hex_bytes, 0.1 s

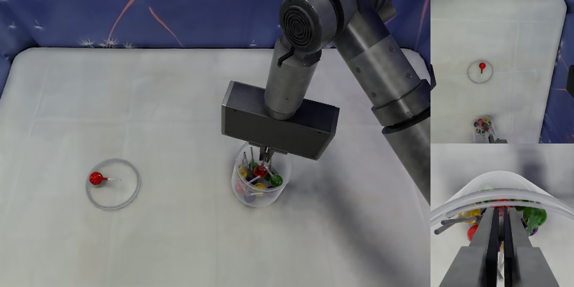R 104 512 235, 4 100 0, 95 -4 -31, 3. L -361 185 166, 1 96 28, -3 -28 96, 80. Camera 601, 3 89 45, 100 -3 0

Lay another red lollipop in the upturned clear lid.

7F67FD7D08027F47FCFFF800800800800800800000
